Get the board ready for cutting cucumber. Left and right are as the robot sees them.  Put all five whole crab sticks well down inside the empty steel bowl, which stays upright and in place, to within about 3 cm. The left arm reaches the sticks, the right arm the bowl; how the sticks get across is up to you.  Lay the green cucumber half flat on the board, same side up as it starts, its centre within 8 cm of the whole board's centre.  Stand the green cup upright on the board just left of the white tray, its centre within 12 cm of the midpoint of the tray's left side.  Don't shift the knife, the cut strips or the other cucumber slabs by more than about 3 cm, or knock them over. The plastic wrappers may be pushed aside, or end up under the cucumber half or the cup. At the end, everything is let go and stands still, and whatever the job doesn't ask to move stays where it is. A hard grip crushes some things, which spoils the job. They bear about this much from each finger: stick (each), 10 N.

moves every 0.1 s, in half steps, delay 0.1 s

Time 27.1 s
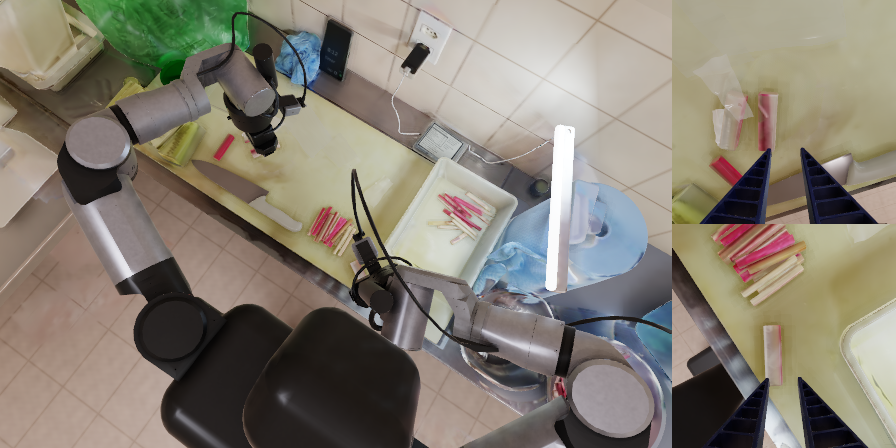C576 R522724271484594530589501545030e582626226 L457725349501600500551499414031e415638307

R487500511 L489500514500504500500
R489500510 L492500511498504501500
R490498507 L493500508
R492498506 L493500508500502500500
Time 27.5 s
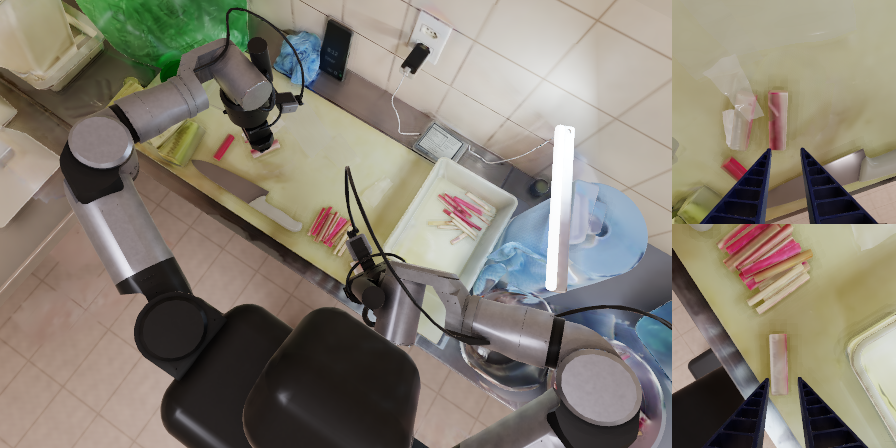C576 R519725272484594530589501545030e580626229 L455725351501600499548499412031e416638307

R492500506 L493500508500504500500
R492500506 L493500508500504500500
R495498507 L496500506
R498498505e502510504
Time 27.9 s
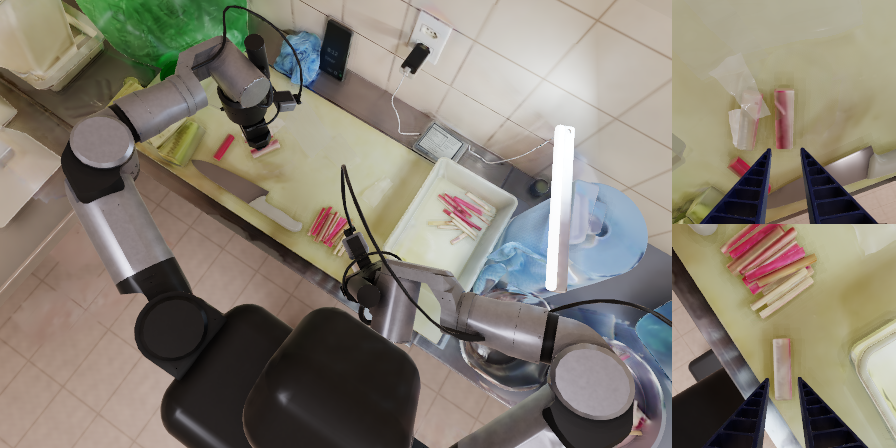C576 R517725273484594530589501545030e579627230 L454725353501600499545499411031e416638307

Re504510500
hold
hold
hold
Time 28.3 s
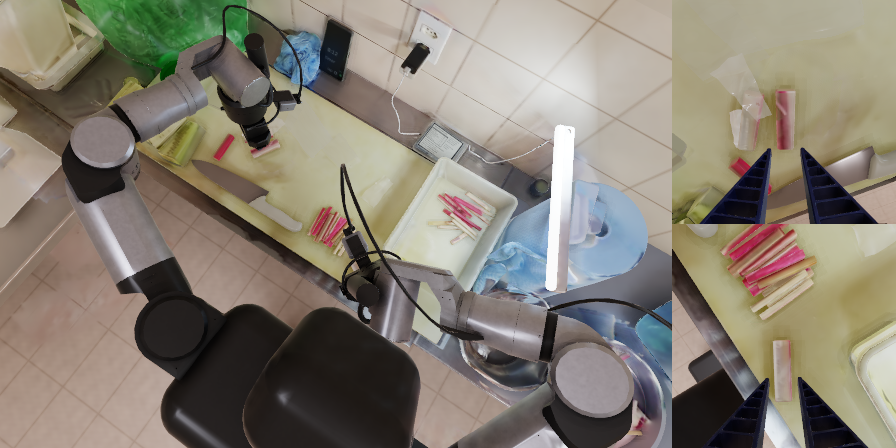C576 R517725274484594530589501545030e579628231 L454725353501600499545499411031e416639307

R498520501 L498520501500504500500
R496542502 L498542501500508500500
R497552495 L496552500
R500550496 L496550500
R501530497498500501495 L496528500501500502495
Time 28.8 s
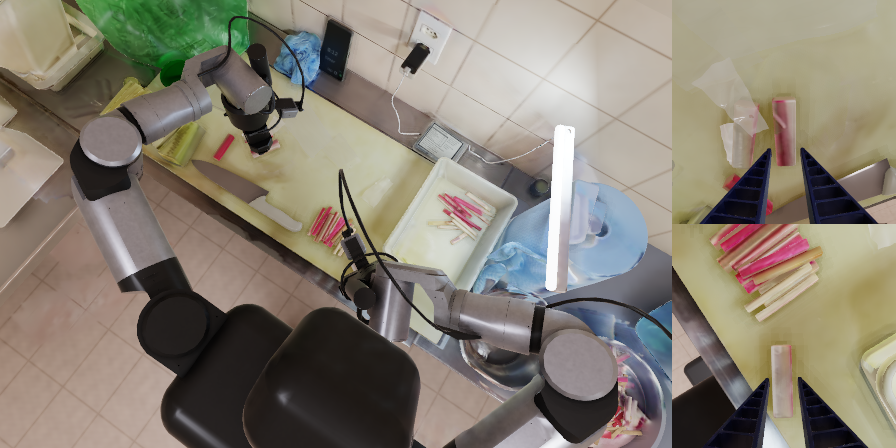C576 R517732274484594531589500546030e579632233 L454733353501600499542499409031e417641308

R498510496498500501495 L497508499501500502495
R497500499500500500495 L500500500500500500495
R499500498500500500495 L500500500500500500495
R499500498500500500495 L500500500500500500495
